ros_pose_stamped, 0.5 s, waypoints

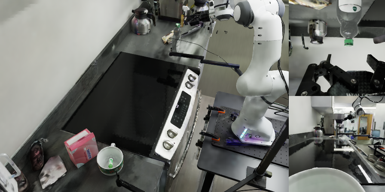R 505 -594 264, 92 -2 -40, 1 100 -3, 85. Camera 207 980 1084, 26 -67 -70, -93 -36 0
pose: {position: {x: 0.5049, y: -0.5939, z: 0.2643}, orientation: {x: -0.002, y: 0.837, z: -0.016, w: 0.546}}
gripper: {position: 0.0848}

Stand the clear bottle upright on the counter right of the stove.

pose: {position: {x: 0.4990, y: -0.5872, z: 0.2629}, orientation: {x: -0.005, y: 0.844, z: 0.005, w: 0.536}}
gripper: {position: 0.0847}
